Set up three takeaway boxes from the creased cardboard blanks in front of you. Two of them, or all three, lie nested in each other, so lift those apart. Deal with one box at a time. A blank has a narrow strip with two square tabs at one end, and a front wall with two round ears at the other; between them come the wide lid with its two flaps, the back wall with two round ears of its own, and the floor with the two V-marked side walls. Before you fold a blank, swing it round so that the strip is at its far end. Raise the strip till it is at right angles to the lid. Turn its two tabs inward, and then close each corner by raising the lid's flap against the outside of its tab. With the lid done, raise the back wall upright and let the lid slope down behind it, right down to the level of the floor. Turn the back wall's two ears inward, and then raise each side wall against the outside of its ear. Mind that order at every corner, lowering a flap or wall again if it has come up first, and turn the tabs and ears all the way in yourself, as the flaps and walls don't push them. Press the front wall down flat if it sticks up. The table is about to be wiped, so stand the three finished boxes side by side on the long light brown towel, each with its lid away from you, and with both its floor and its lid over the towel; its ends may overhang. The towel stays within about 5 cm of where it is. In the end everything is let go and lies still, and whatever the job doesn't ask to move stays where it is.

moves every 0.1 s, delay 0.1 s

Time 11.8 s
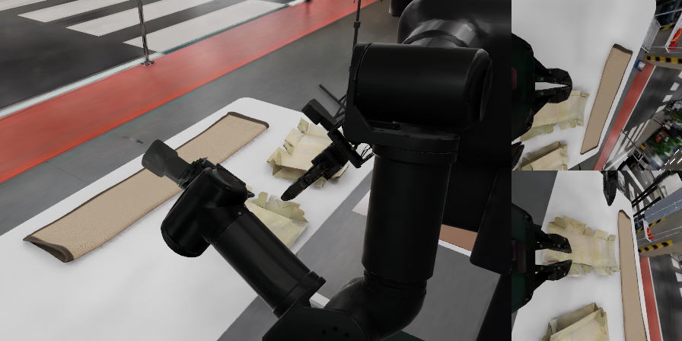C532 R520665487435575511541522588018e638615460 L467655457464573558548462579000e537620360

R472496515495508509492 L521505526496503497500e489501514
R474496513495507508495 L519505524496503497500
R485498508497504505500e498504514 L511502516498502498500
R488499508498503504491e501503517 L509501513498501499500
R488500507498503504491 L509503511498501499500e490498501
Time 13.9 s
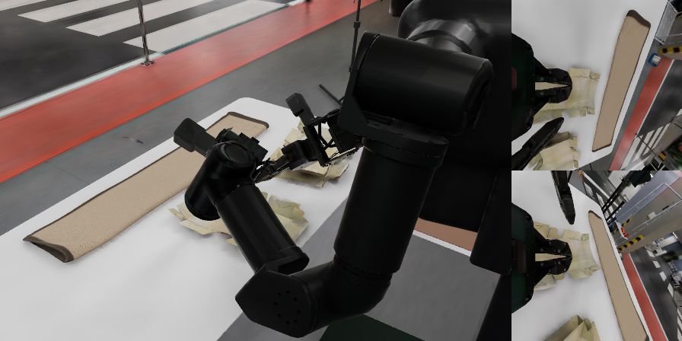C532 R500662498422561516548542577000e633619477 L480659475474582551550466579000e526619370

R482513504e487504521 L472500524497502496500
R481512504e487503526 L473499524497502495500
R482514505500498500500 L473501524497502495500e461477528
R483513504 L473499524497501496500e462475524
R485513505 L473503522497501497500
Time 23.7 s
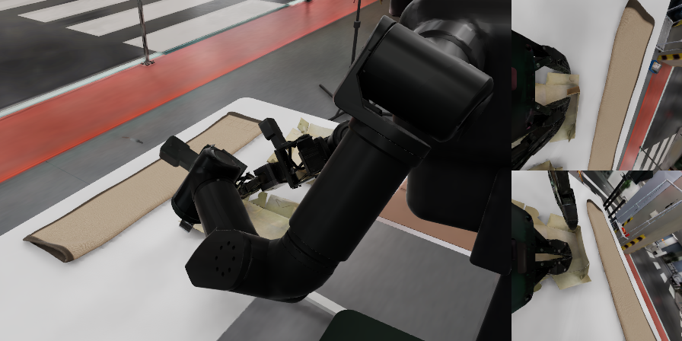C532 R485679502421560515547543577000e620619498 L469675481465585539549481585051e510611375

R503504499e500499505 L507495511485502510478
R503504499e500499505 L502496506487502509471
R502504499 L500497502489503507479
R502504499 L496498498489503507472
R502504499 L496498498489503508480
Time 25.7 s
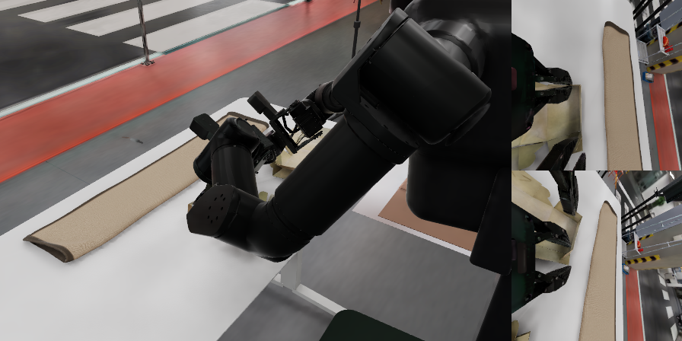C532 R486673518425566501522524595050e616608521 L470673482451586516554515583001e506608390

R494496488
R494495482
R496495476499502502485
R497495476499506502485
R496494479499507502485e501513478
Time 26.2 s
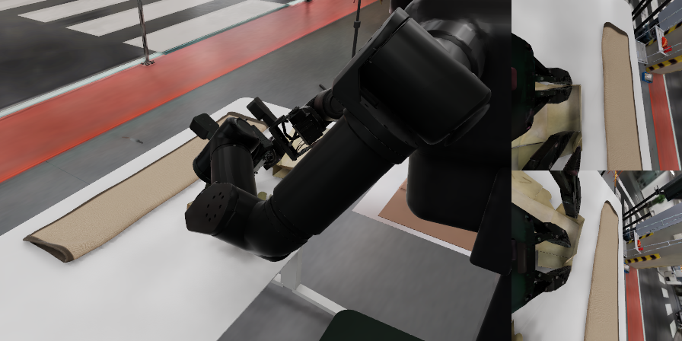C532 R485674512425566505527523593040e616611517 L470673482450585516554516583001e505608390

R493493482499506502492 Le494495500
R498489495495507504515 Le493495499
R503484506492507506517
R503487515492508505534
R500489517492508505525
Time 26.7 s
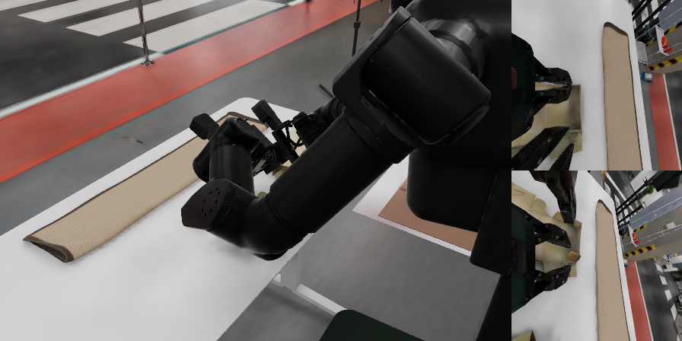C532 R487673510424565509536531588050e619614511 L470673482450585516554516583001e504607390

R498490517492509506536
R498492517492509506526
R496508509495507504520
R494520504499506502510
R495516498499503501500 Le494495500
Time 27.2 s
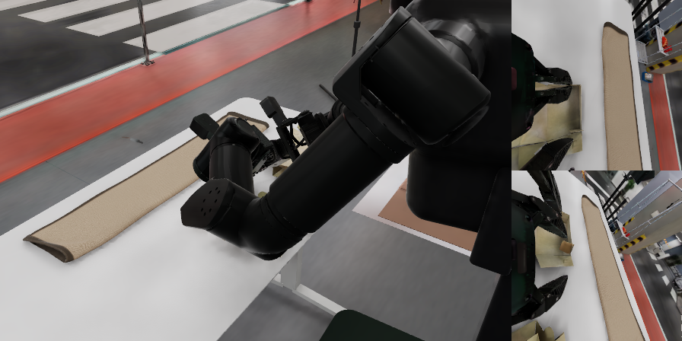C532 R487674517422561513546541579091e621615508 L470673482451585516554516583001e503606390

R495503494 Le494495500
R495496496
R496494492500500502482
R498492489500500501482
R499490488505500498472
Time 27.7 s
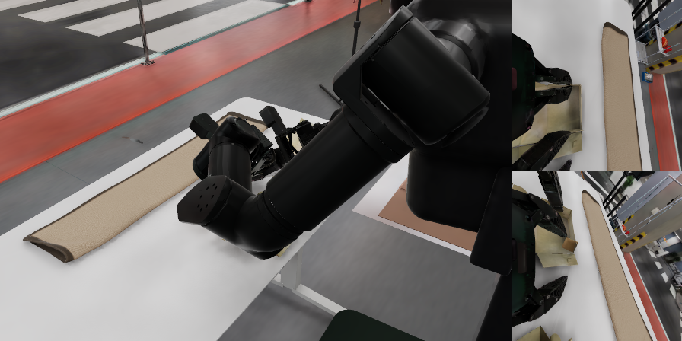C532 R487678516422561515547541578087e620617505 L469673482450585516554516583002e502605390

R498488489511500494479
R494487487514499493472
R490486488515499494479
R490488487515499494470e480506490 Le495495500
R490489485513498494478 Le494495500
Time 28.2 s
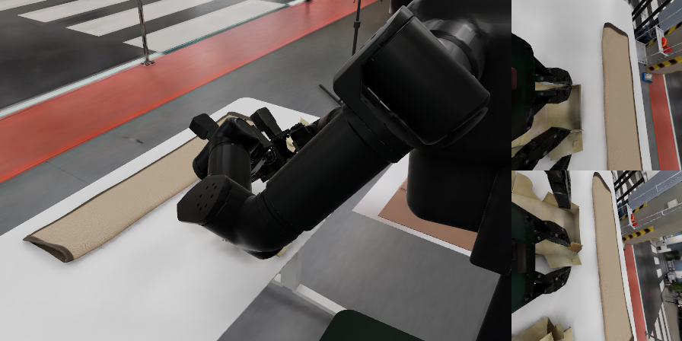C532 R488677512434567532553511584045e615618503 L470674482451586516554515583002e502605389

R491489488508498497486
R493489497507498499480
R497491502507498498483
R497492503507498497473
R497491504508497497480
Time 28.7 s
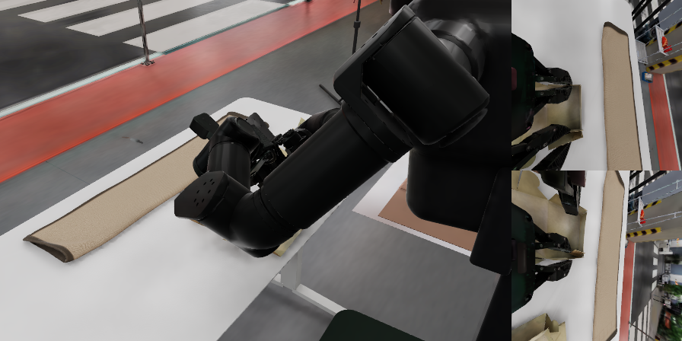C532 R488676511439568540550494586012e610619502 L470673482450585516554516583001e501604389

R495492502505498500489
R495493500
R495493499
R496493499
R496494499
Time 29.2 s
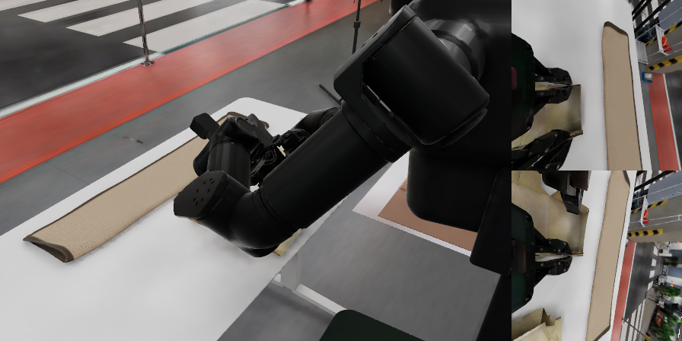C532 R488676511439567542548489587002e608619503 L470673482451585516554516583001e501604389

R495494499
R496495499
R497495500
R497496500
R498498500
R498498500
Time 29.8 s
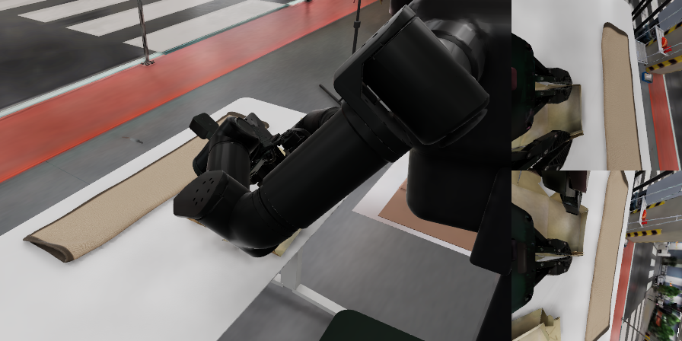C532 R488674511438566542548490587002e608619503 L469673482450585516554516583001e500604389

R499498500
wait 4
L501501500500500500527
L501501500500500500527
R501502500 L500500500500500500522
R502504500 L499499501500500500509
R502503500
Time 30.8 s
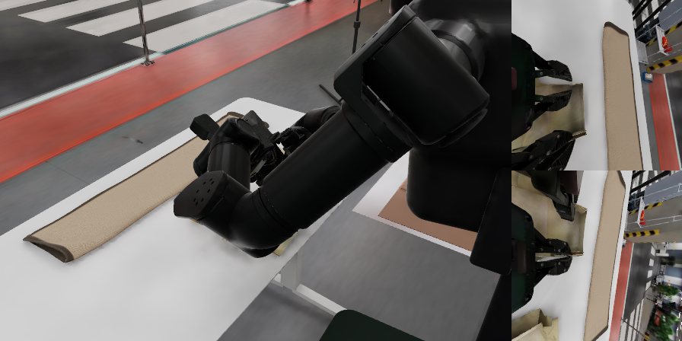C532 R487673511438566542548490587002e608619503 L470674482451586516554516583027e501604389

R502503500
R501502500
R501502500
L506486498
L513472496
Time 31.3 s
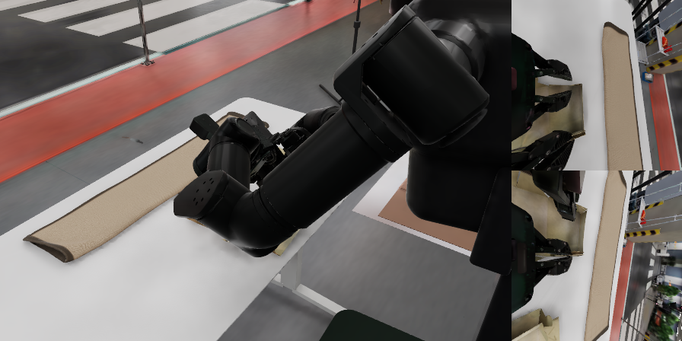C532 R487674512438566542548490587002e608619503 L471672482451586515554516583027e501604388

L519471494504500498500
L522478491507500496500
L528489485510498493490
L533495484514498491490
L523501487509499494492
